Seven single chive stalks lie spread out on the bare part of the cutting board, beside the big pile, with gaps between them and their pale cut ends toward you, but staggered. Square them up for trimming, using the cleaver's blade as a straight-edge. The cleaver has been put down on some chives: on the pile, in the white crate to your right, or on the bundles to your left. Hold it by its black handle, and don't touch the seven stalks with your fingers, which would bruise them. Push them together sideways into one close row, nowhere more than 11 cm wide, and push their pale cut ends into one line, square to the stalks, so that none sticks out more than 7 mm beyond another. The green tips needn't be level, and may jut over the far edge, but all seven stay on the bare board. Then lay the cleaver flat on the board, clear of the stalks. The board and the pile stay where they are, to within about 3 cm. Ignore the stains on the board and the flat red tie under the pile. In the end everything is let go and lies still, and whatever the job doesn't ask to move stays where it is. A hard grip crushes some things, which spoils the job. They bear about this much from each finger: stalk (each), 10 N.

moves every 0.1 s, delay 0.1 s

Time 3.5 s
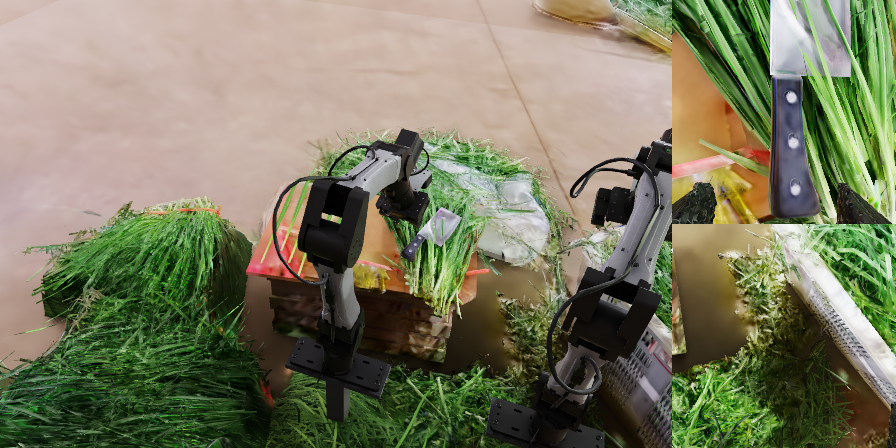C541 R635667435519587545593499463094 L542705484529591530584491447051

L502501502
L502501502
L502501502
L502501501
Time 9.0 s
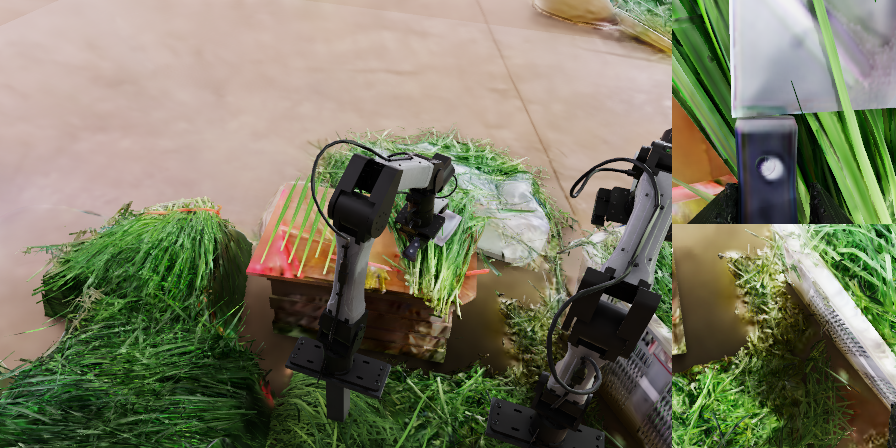C541 R635667435519587545593499463094 L549726487506598518584504446030

L496500501501500501471
L497500501501500501471
L497500501
L497500501
L497500501
L497500501
L497499501
L497499501
L497499501
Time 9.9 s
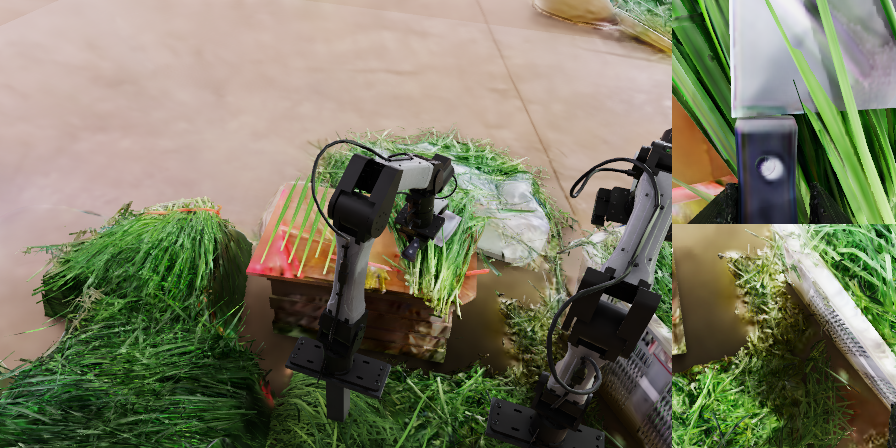C541 R635667435519587545593499463094 L549726487506598518584505446030

L498499501
L498499501
L498499500
L498499500
L498499500
L498499500
L498496500
L498493500
L498483499
L498473498
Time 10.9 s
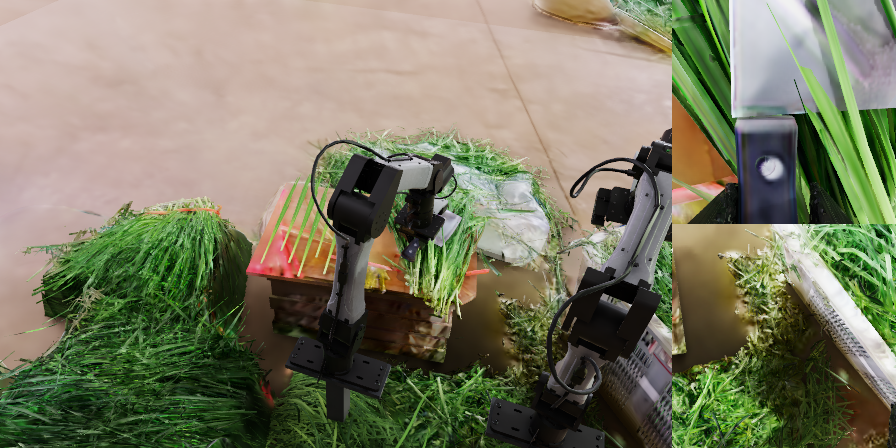C541 R635667435519587545593499463094 L549726487506598518584505445030

L493462499500498500490
L491454499500497498490
L486454502502496493490
L483455506504495490490
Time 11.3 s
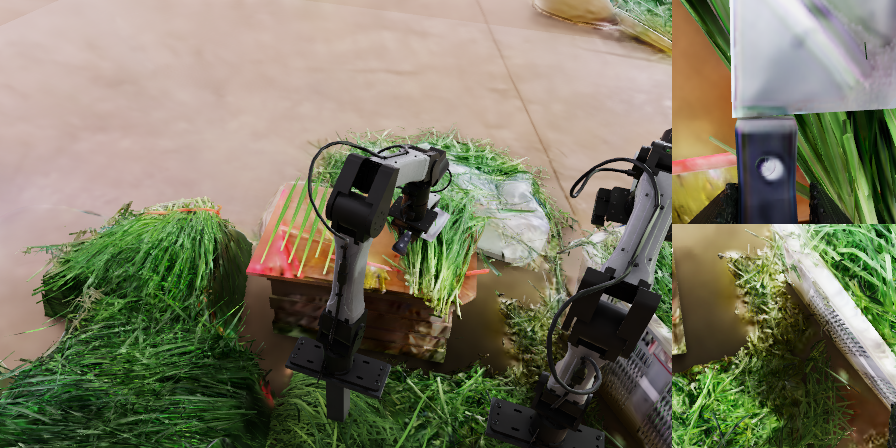C541 R635667435519587545593499463094 L541721487497599516585511449030

L476463513506494486490
L472471520509494484490
L468480525510493482490
L469487527511494481490
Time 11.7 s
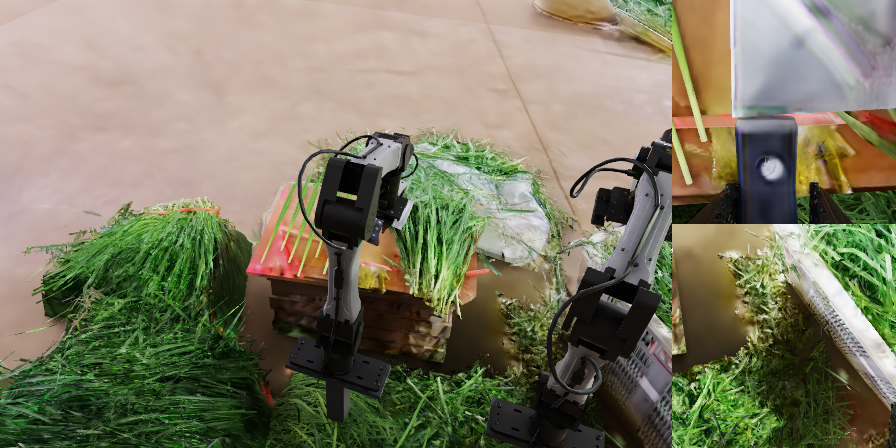C541 R635667435519587545593499463094 L521715490493599515592513464030

L473490532512496480490
L476489538516498479490
L477491542517501480490
L477495544518503481490
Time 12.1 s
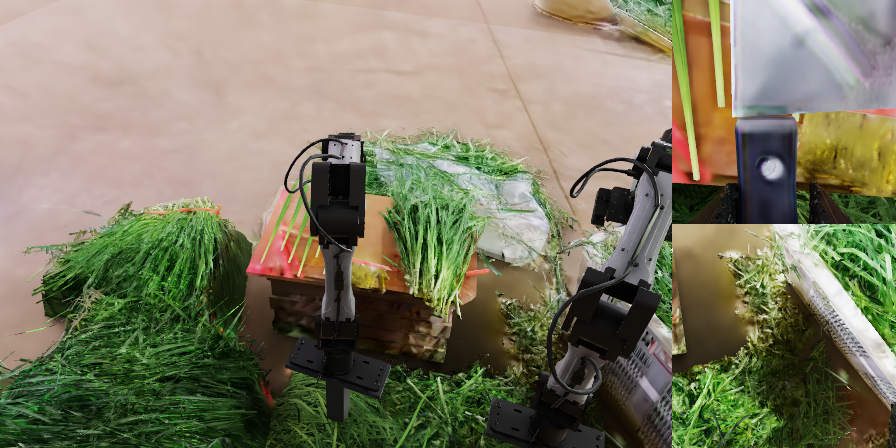C541 R635667435519587545593499463094 L498717491494599514598509481030

L478500546517506483490
L477507547516508485490
L478510548515510486490
L477508551517512488490
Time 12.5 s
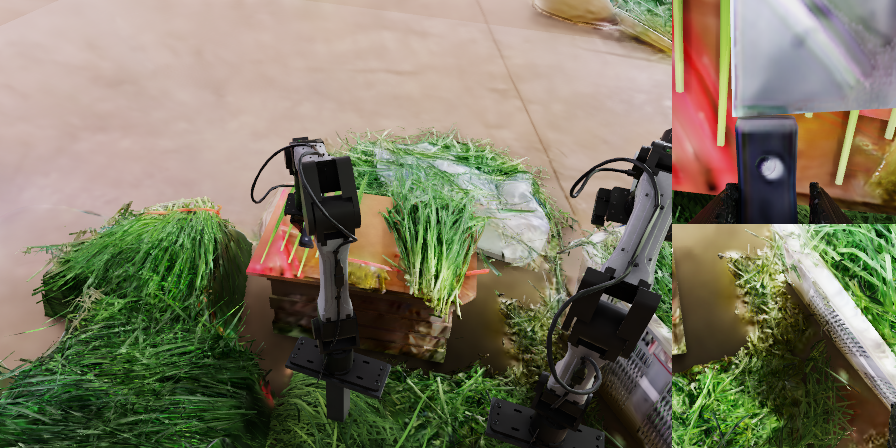C541 R635667435519587545593499463094 L480723494498599514599504489030

L480502553519512489490
L482497556521512490490
L489492556521511491490
L494491555521511491490
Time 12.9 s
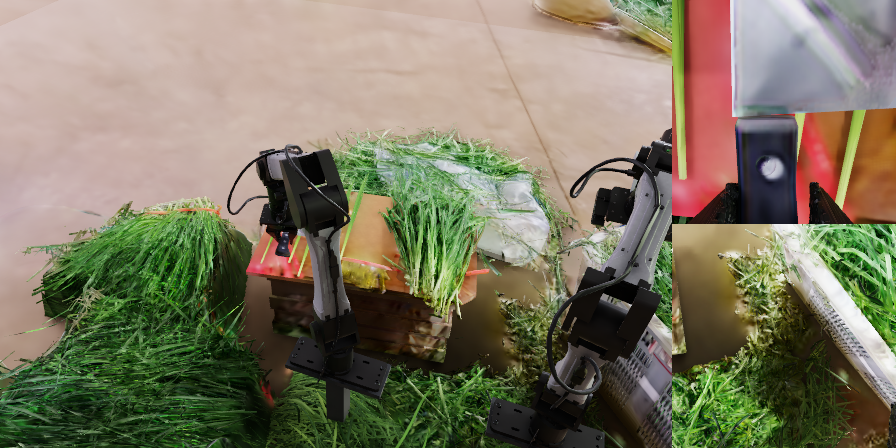C541 R635667435519587545593499463094 L466730495501599511599501488030

L502489552520510491490
L507487549520510491490
L511485548519508492490
L513484547519507492490
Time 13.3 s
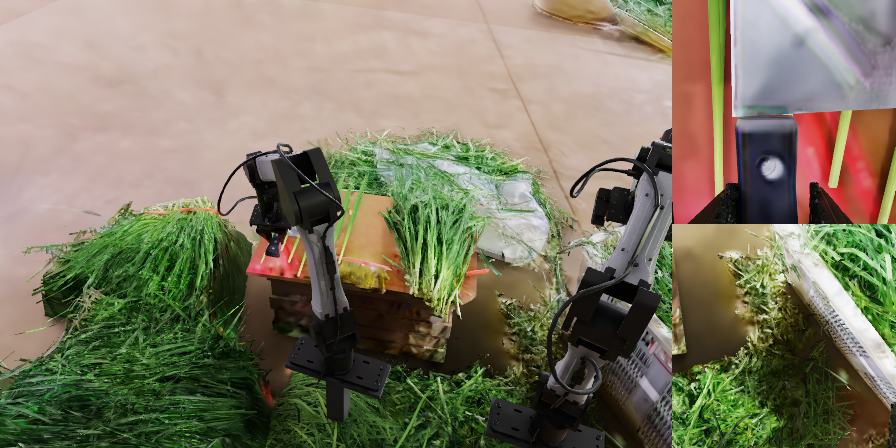C541 R635667435519587545593499463094 L461732497502599513599500485030

L514484546518506492490
L515484545518506492490
L515484545518506492490
L515484545518506492490
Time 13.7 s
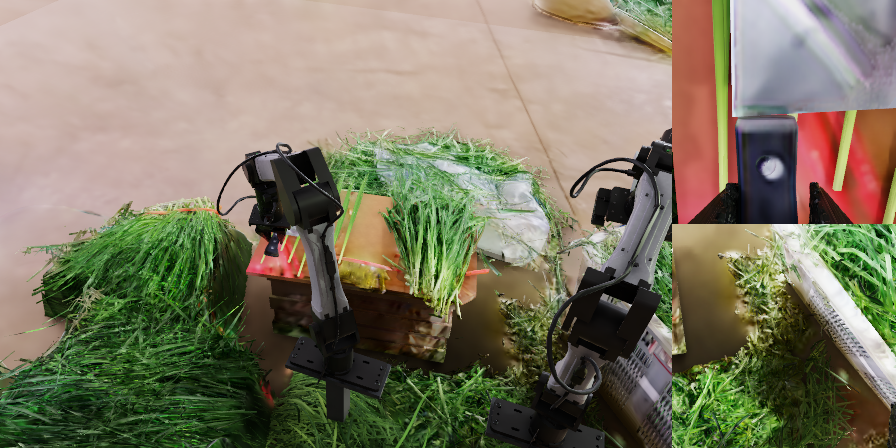C541 R635667435519587545593499463094 L461732498502599513599500485030

L516484541517506492490
L517487532515505492490
L518492522511505491490
L516495514507504492490
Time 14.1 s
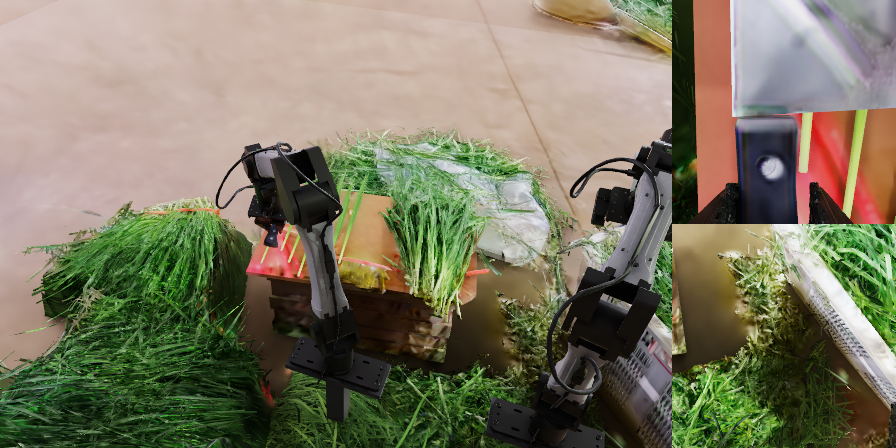C541 R635667435519587545593499463094 L461730506503597523598501483030

L512496508505503493490
L509497505503502495490
L506498503502501496490
L504499502
